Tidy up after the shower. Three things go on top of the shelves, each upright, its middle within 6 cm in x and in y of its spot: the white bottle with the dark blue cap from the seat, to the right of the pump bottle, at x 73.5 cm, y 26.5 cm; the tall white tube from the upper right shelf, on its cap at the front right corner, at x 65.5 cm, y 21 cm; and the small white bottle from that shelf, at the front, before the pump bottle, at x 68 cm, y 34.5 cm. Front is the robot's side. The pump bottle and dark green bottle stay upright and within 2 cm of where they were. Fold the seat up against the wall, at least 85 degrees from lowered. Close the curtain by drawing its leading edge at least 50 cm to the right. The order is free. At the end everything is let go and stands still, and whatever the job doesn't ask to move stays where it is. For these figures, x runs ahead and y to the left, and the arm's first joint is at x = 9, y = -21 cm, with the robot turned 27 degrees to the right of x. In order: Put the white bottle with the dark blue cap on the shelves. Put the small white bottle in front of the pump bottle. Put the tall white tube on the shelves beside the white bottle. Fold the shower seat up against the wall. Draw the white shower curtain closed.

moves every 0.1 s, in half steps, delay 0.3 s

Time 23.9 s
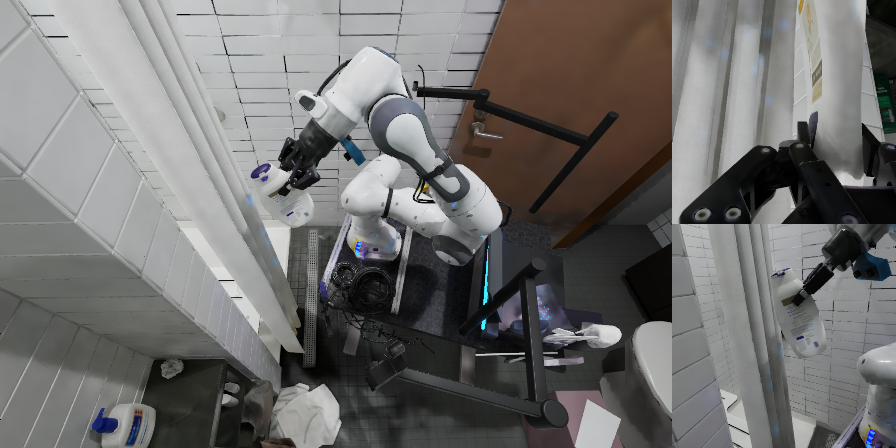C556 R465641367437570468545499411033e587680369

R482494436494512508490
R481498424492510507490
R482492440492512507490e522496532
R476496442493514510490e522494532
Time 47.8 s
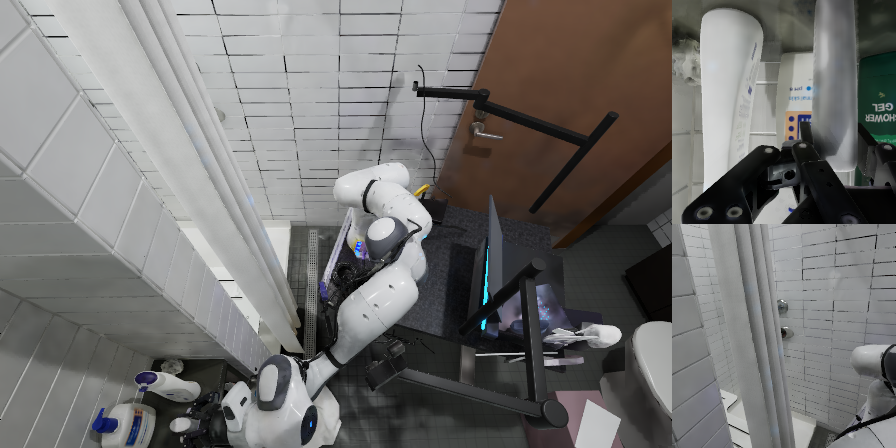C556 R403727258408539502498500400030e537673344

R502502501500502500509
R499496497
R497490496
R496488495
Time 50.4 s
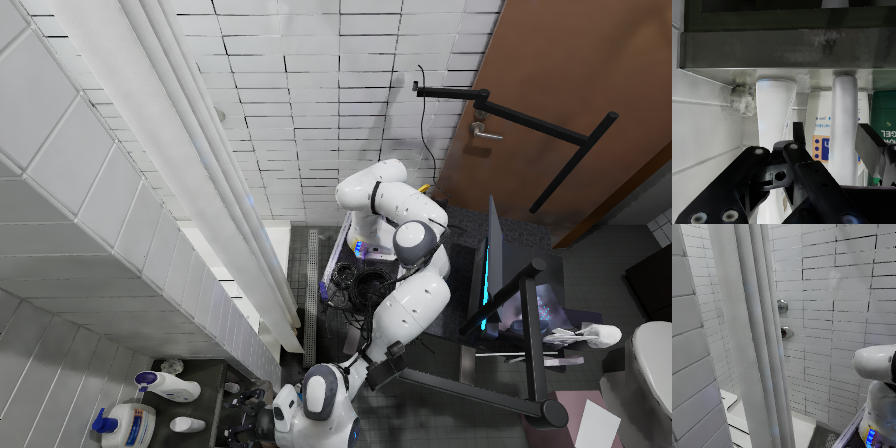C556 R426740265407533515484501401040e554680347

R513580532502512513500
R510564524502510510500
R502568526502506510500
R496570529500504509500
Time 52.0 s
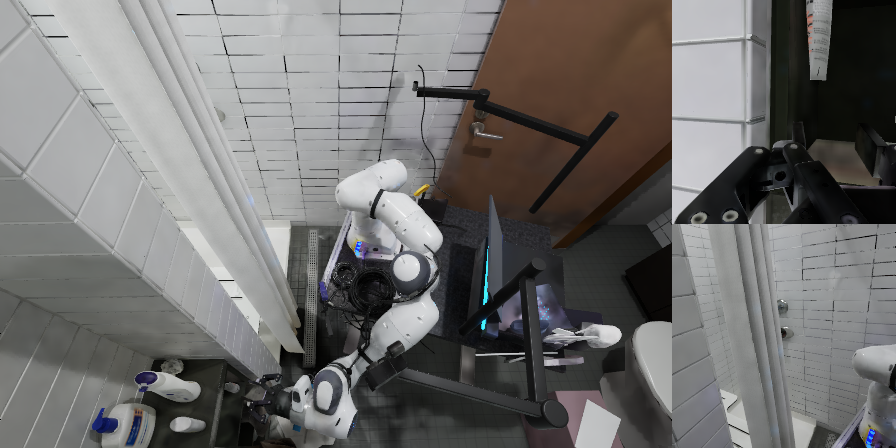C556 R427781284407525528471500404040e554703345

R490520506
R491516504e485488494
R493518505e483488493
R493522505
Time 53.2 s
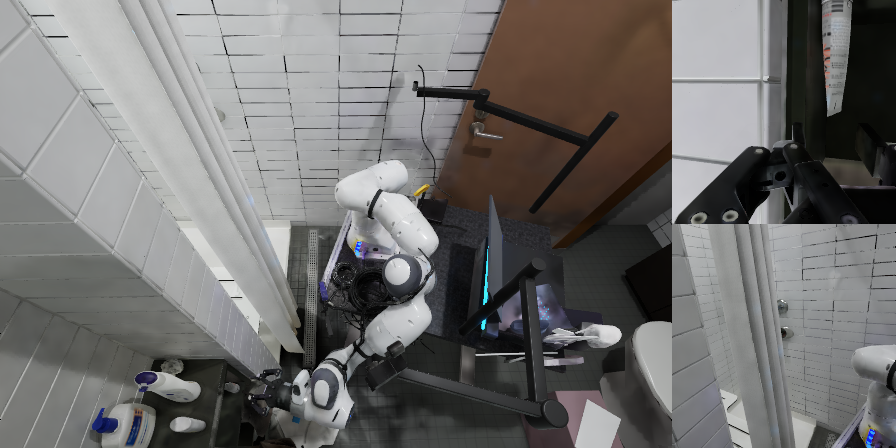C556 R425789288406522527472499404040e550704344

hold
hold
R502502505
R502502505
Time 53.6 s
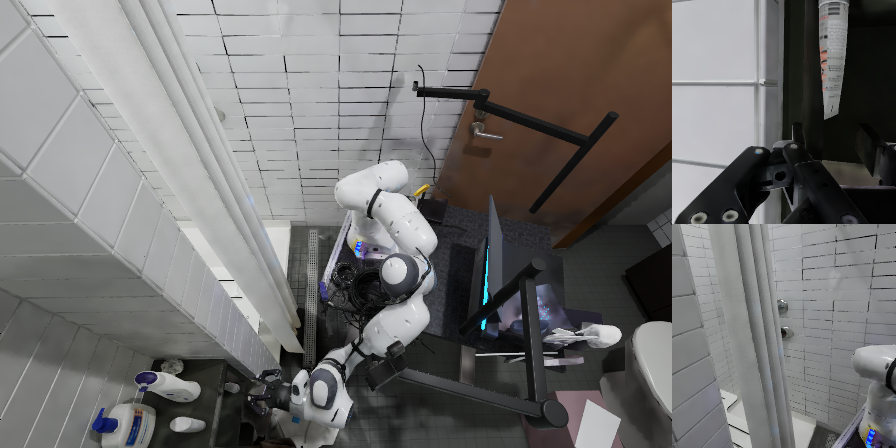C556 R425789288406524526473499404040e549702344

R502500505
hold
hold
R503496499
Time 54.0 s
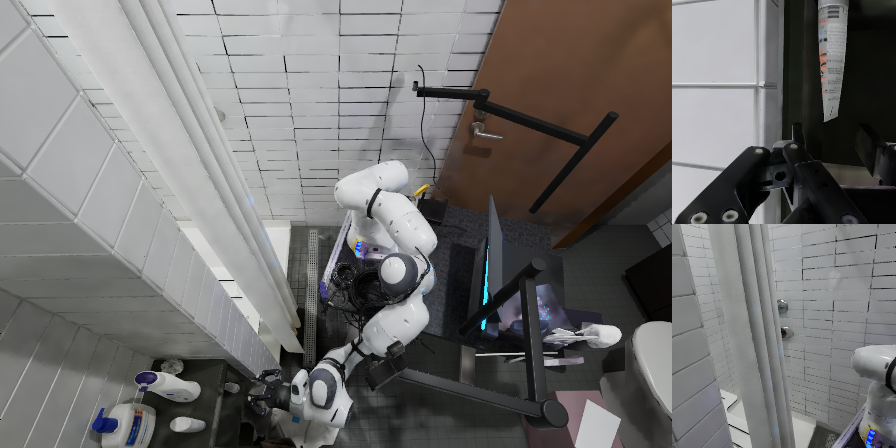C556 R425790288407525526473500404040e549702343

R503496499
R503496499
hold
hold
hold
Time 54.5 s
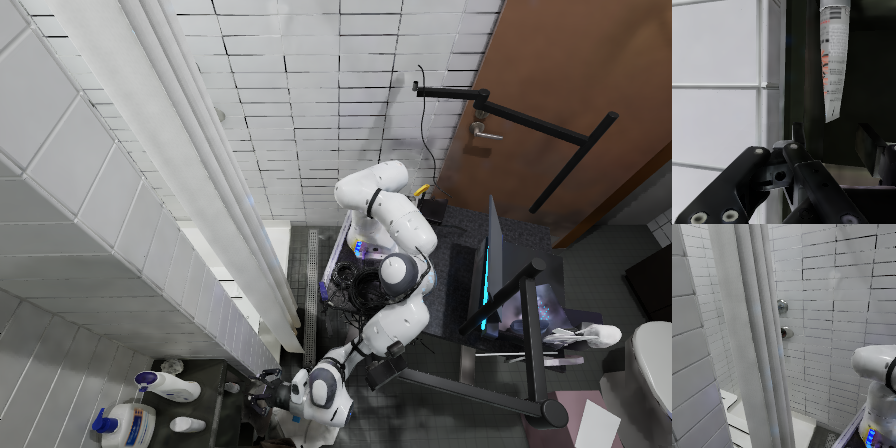C556 R425790288406525526474500404040e549702344

hold
hold
hold
hold
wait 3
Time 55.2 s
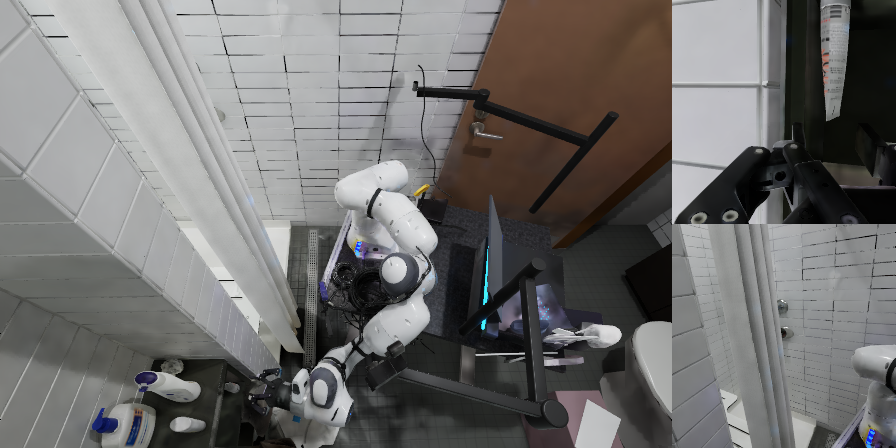C556 R425789288406524526474500404040e549702344

R491504500
R482508500
R461514502502500501488
R440520502502500501488
R428524500500500500491e434520488
R424524494e430520487
R443524488
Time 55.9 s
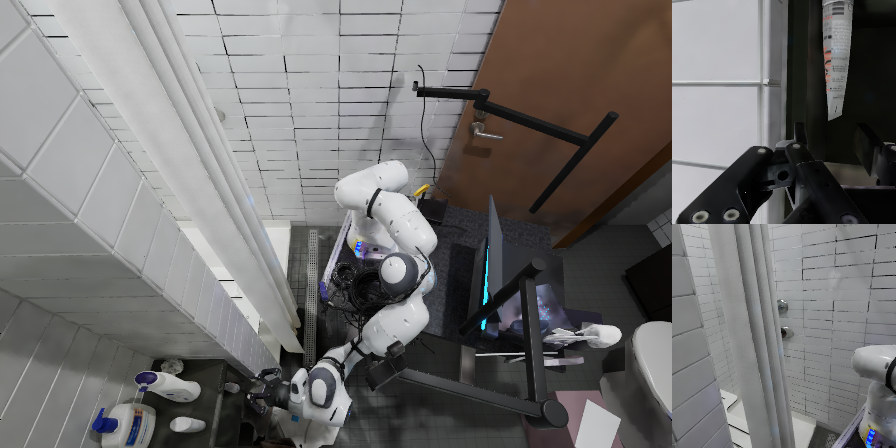C556 R423789290407524527472500404029e547702343

R455524487
R466524484
R466522491
R464522495e453510495
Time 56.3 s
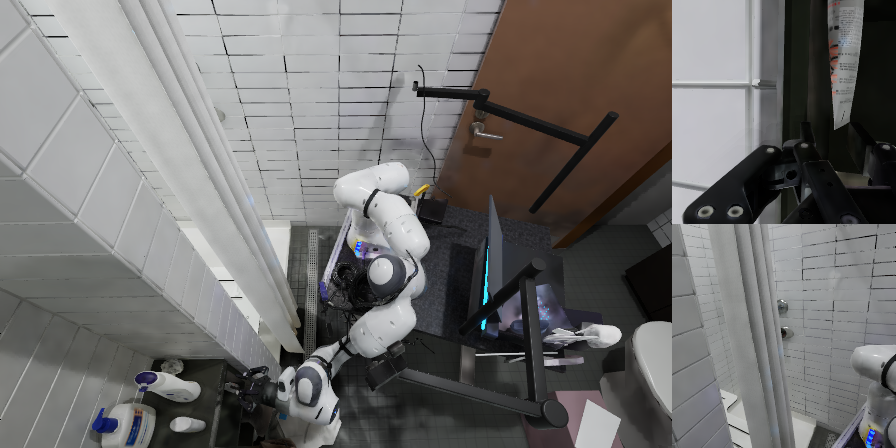C556 R414790290407524527472500404029e541703342

R465522497e453506495
R469522499
R472520501
R475516500
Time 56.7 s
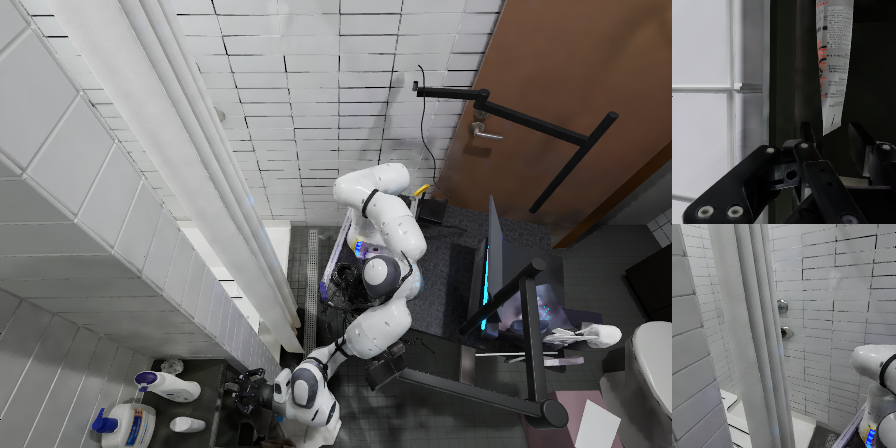C556 R411791289406523525474500403028e538703341

R479516500
R481516501
R484516500e462498498
R488516501e467498498
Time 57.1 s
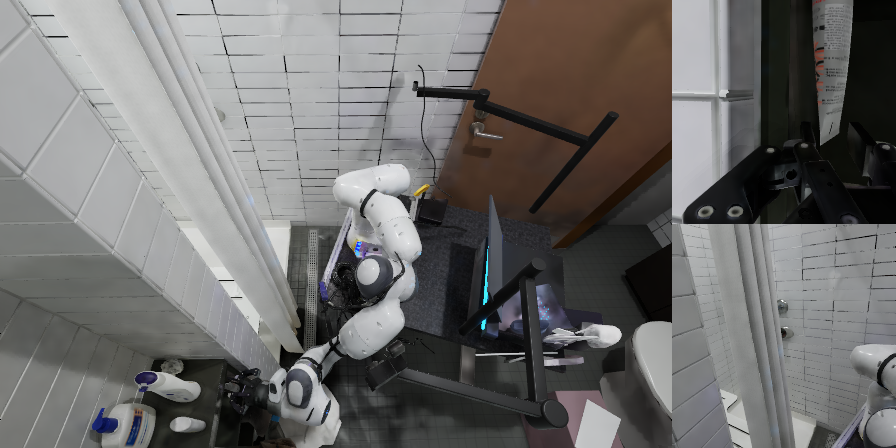C556 R407791289406524525474499403028e534703341

R490516502
R495510502
R499508502
R501506503
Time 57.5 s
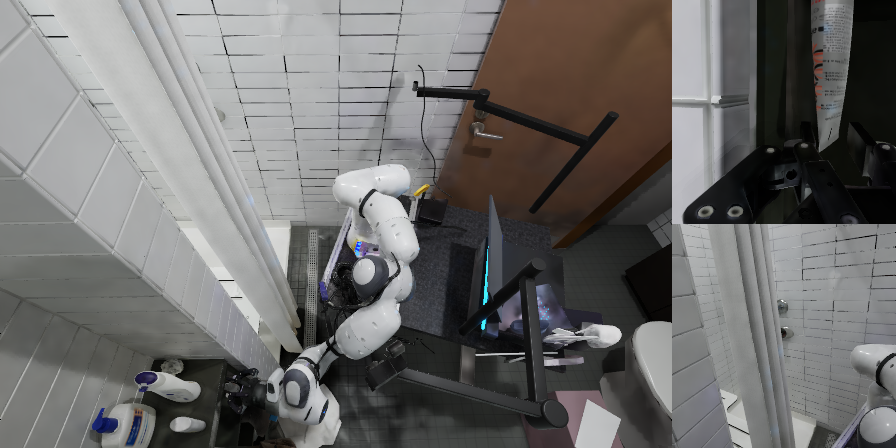C556 R405793289406523524475500403028e532703341

R499506502
R499504502
hold
hold
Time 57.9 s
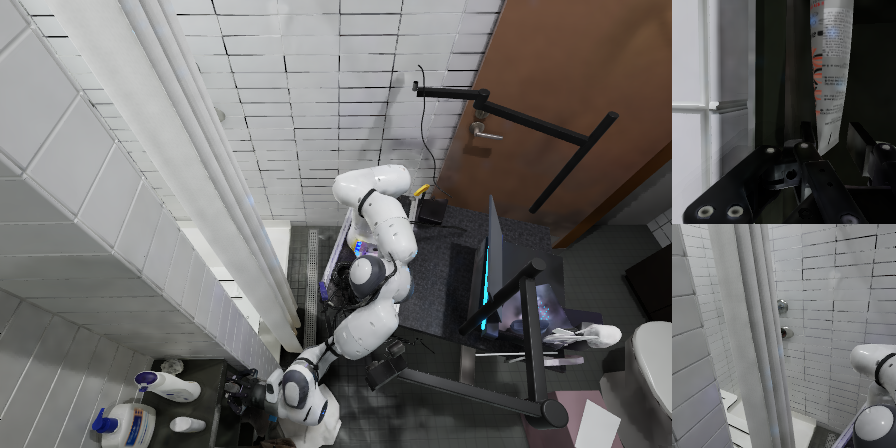C556 R405793289406524525474500404028e530703341

hold
hold
hold
R502502501502500501472
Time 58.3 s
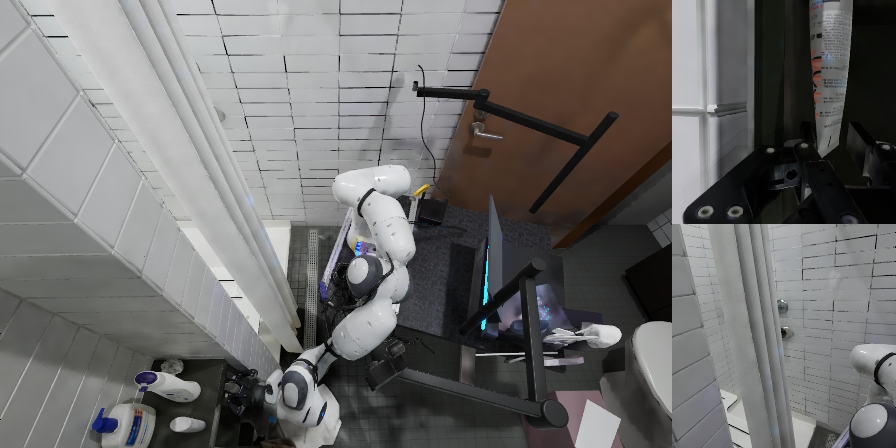C556 R405793289407524526473499404028e529703341

R502500501502500501472
R500500500503498499475
R499500497503498499484
R499500497500498500491
R499500497500498500492
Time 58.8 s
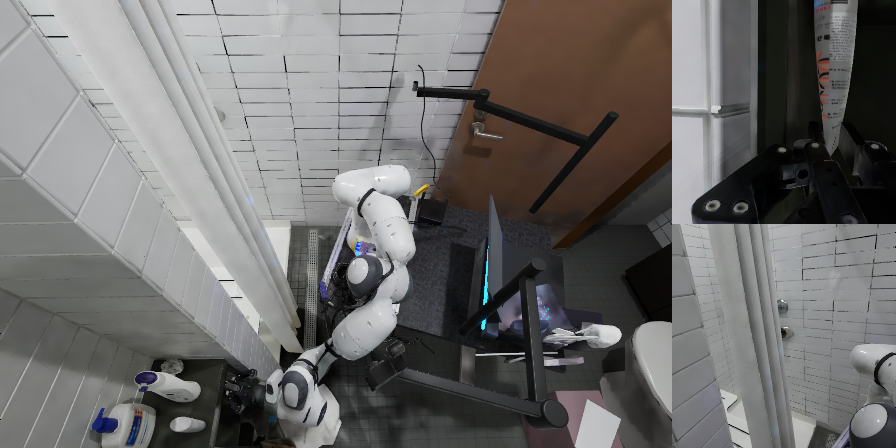C556 R405794289407524527472500404009e529703341

R499500497500498500492
hold
hold
hold
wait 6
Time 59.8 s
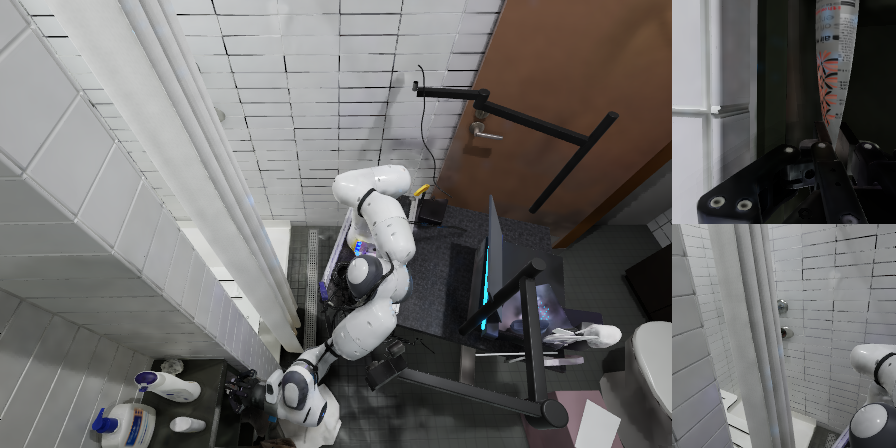C556 R405794289407524526473500404009e529703341

hold
R502496501
R502494501
R513486498
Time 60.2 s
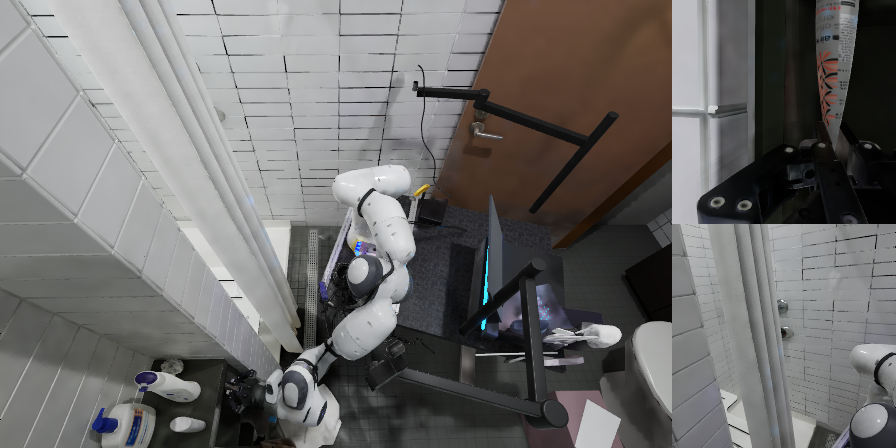C556 R405794289407524526473500404009e529703341

R521478495
R541474490
R561472487e531462501
R577468487e540454501
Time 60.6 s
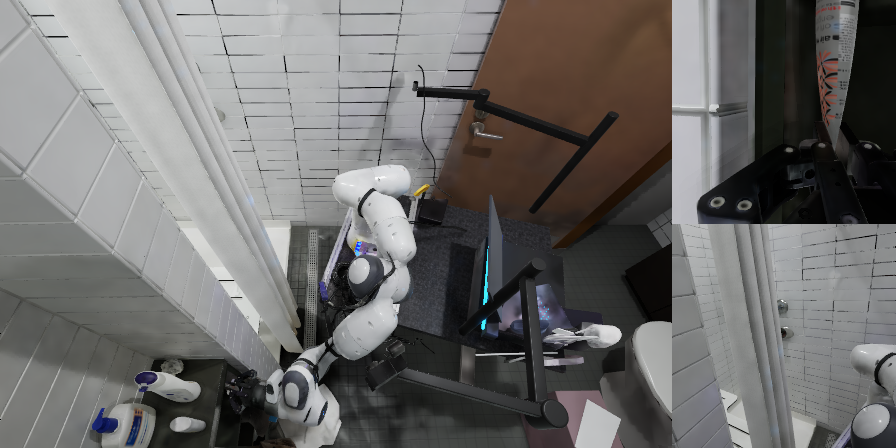C556 R406793288406524525474500403009e531702341

R586464487
R586444487501504498492
R584424488501502498492
R572394488501500498492
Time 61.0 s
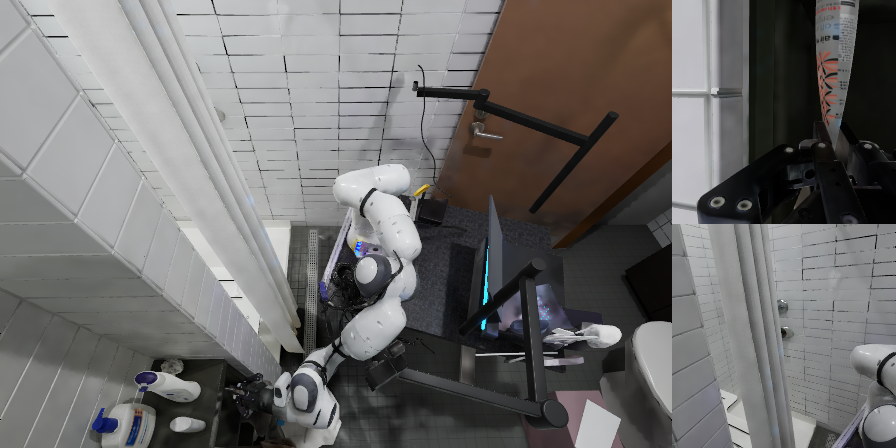C556 R415790284405523523477500403009e536700341

R562370490
R544350498502506496492
R532340508503512495492e536390526
R520338518503518495492e525398525
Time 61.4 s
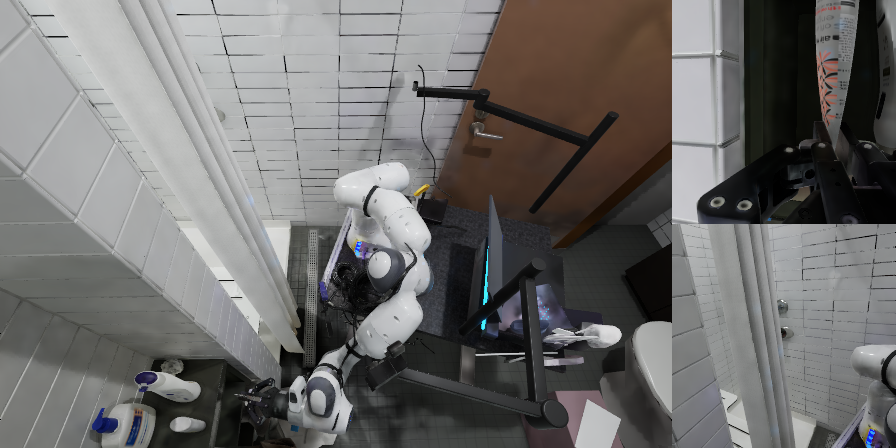C556 R426779278404522519480499402009e544691342

R514342525501524494492
R513348527501526494492
R511354526502528492492
R507356524502528492492
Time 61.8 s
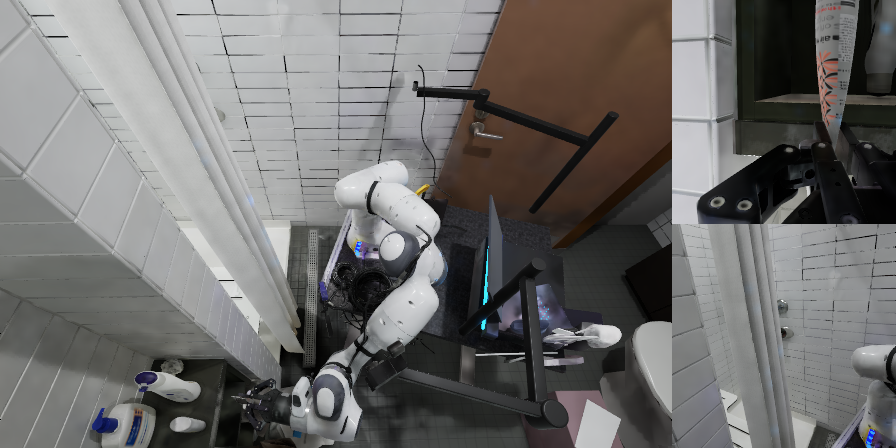C556 R428754276405521523476499403009e548678345

R505358521500526491492e493448517
R484372526499522493492e488456514
R464386533501520494492
R443422542501514494492
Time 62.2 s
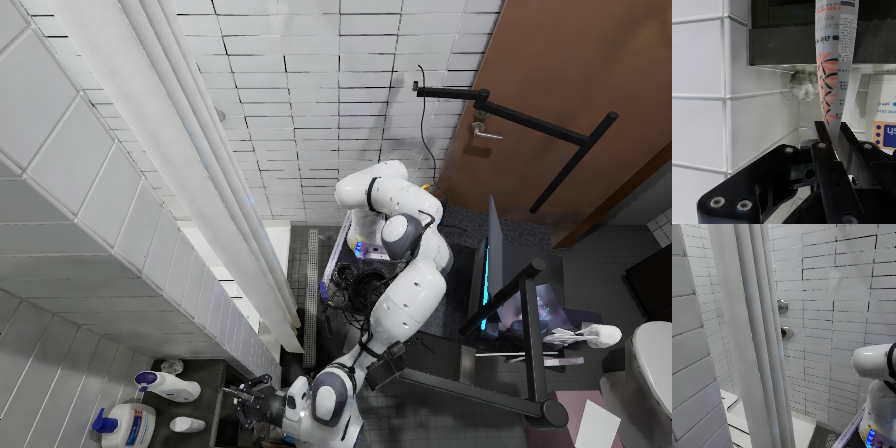C556 R428732278408522533466499406009e548668348

R430450547501512494492
R434472544501508494492
R435494540501506494492
R444506533501502494492
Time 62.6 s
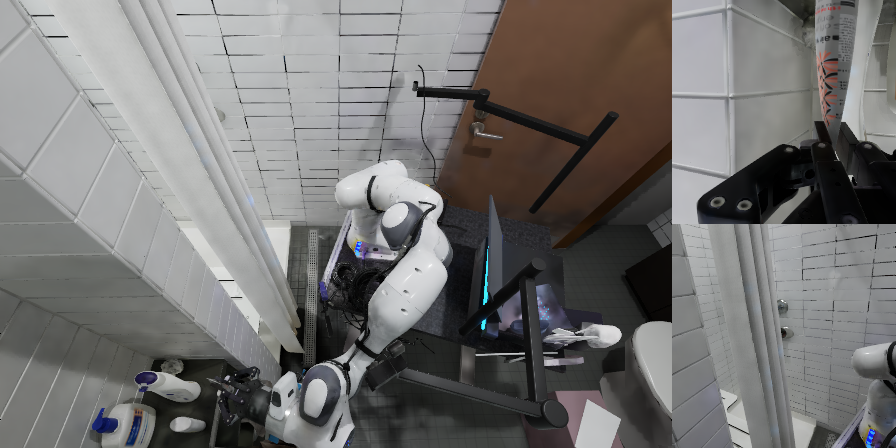C556 R421716282410522538461499408009e546664350

R452512527
R469508520e488502496
R476512515e493506496
R484516509
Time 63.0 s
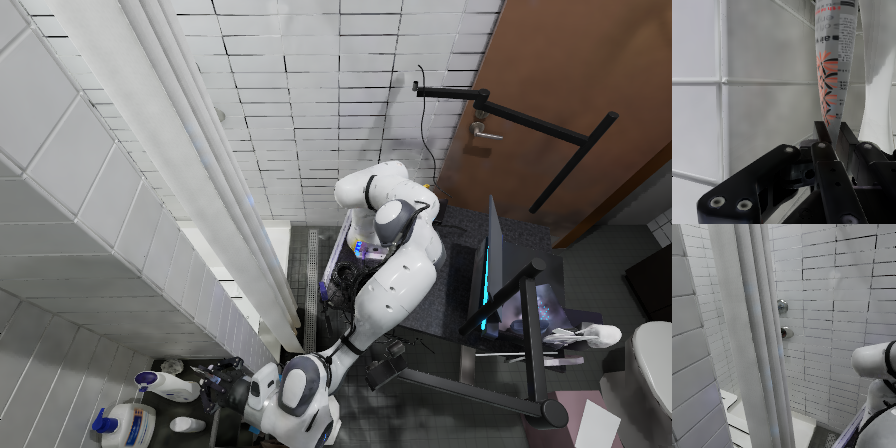C556 R411716287411523540459499409009e543662349

R486522509
R489520508
R490520506
R491518504
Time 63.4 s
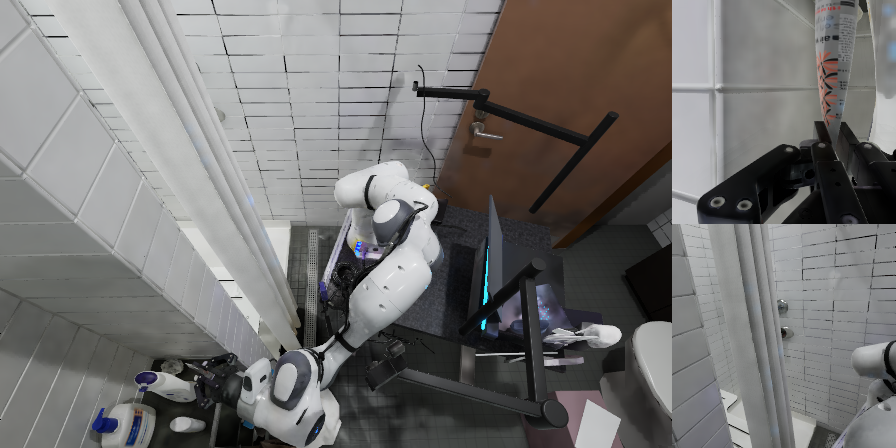C556 R408717289411523539460500408009e542663349

R494520503
R495522502
R495524502
R495526502
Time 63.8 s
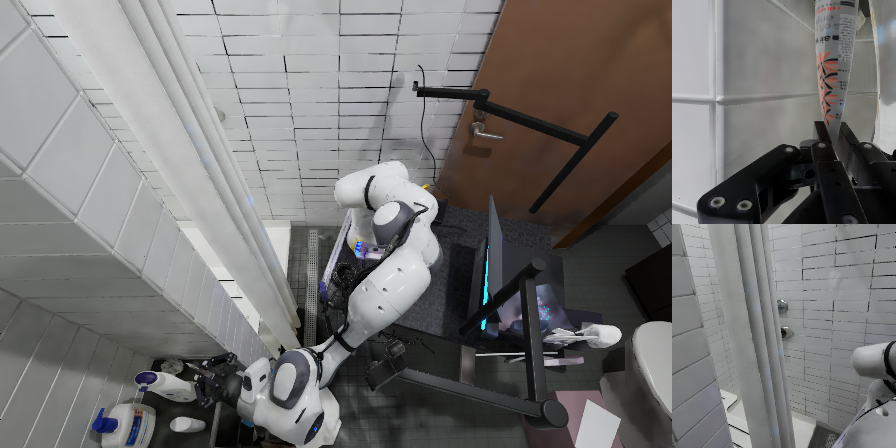C556 R408718289411523539460501408009e542664349

R495524502
R496520503496504498492
R496516503496504498492
R497514501495504497492
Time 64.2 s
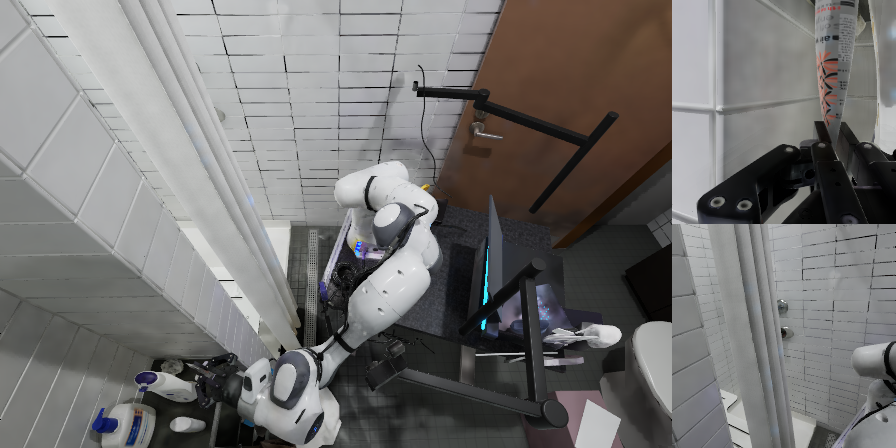C556 R408720289411522539460501408009e542665348

R497514501495504497492
R497514501495504497492
R496512500
R496508498
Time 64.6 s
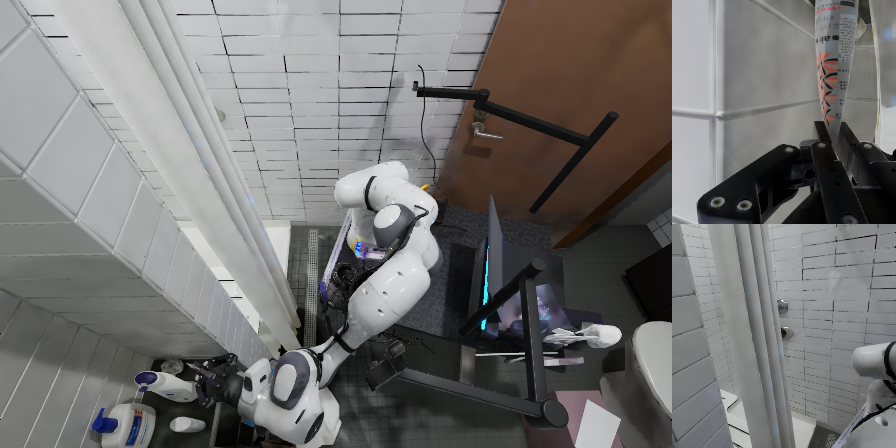C556 R408721289411523539460501408009e542665348

R497502496
R500502496
hold
hold
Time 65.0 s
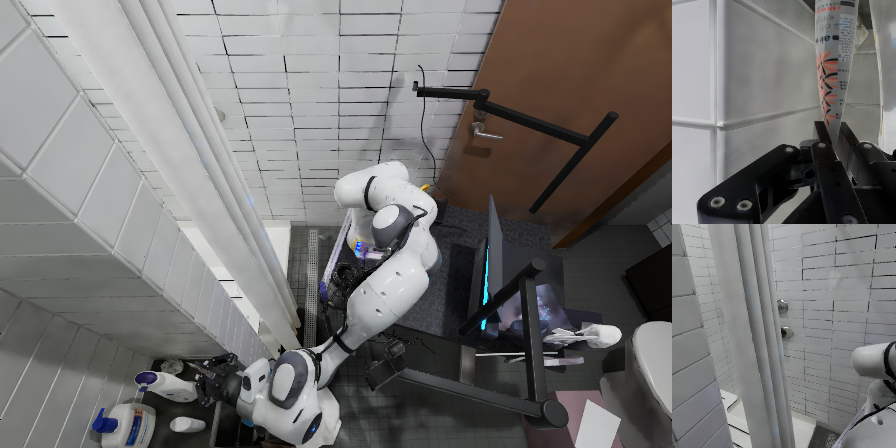C556 R407722290412524540459500409009e541665348

hold
R504502502
R503502504
R503502504
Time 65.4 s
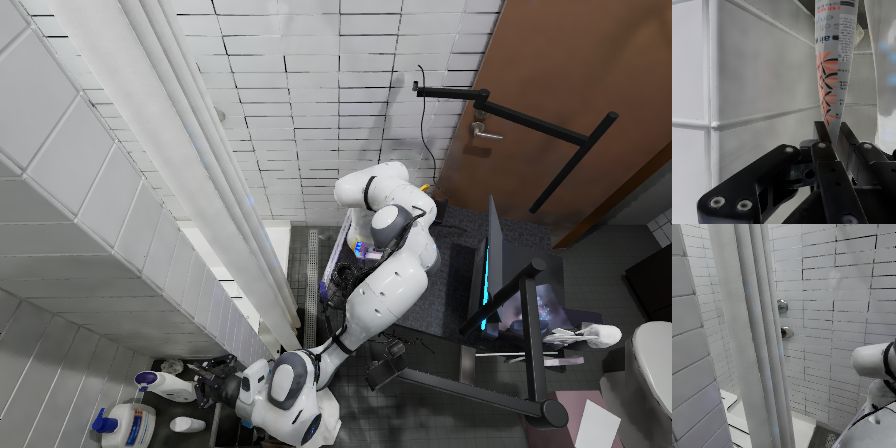C556 R407722289411524540459500409009e541665348

R503502504
R503502504
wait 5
R501502503501502498516
R501502503501500498516
R502502501501500498515
R498494499502500501507
R496488500
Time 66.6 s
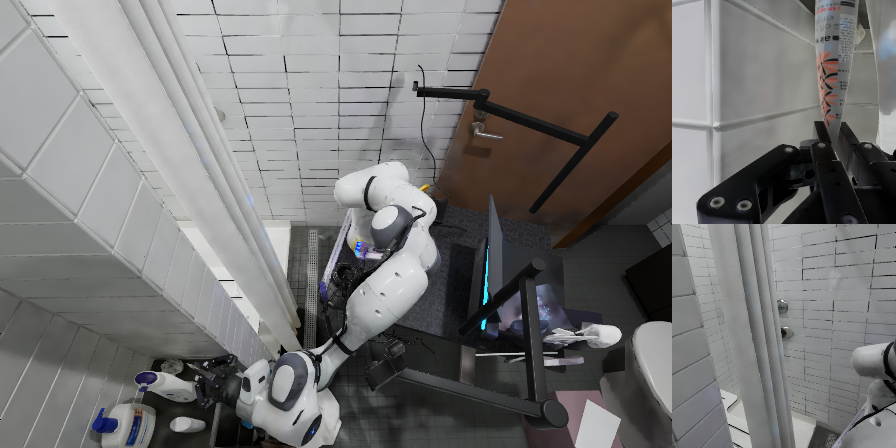C556 R407723289412525541458500409018e541666348

R494488499
R495488497
R495488497
R497490496
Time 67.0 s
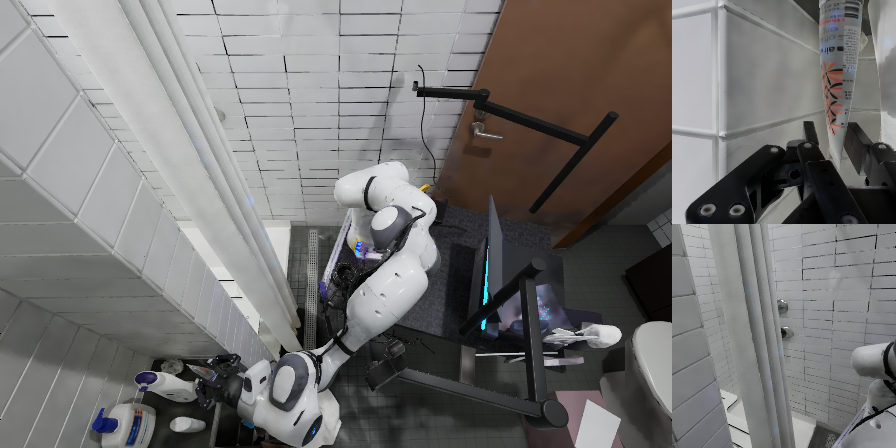C556 R408723290412525541458500409025e541666347

R497494496
R499496497
R505498496
R510496494
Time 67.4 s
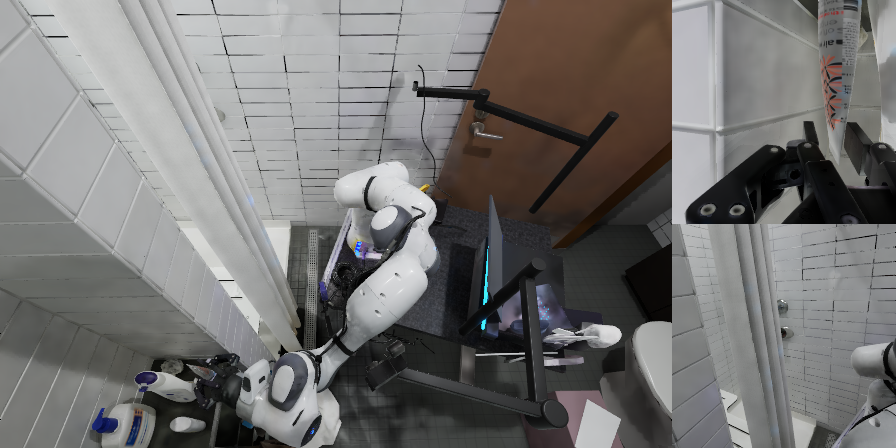C556 R407722289412525541458500409025e540666347

R512498495
R511498497
R509502500
R506502501
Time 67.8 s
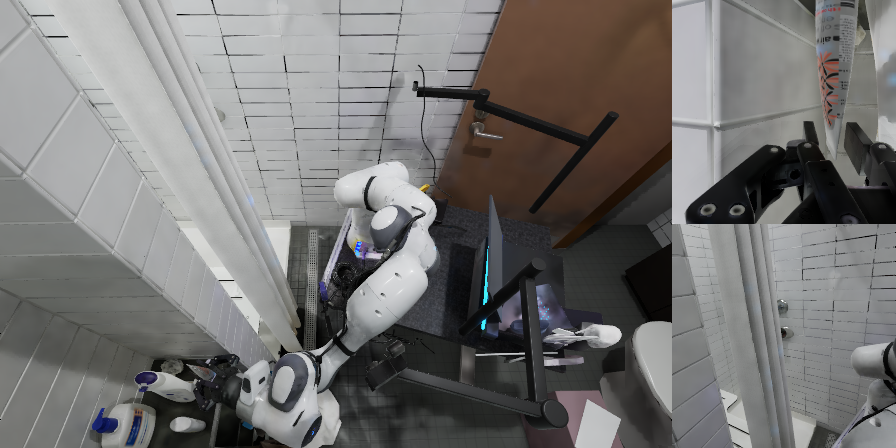C556 R408722289412524541458500409025e540666347

R506502501
R506502501
R506502501
R506502501
R504504502
R501504503
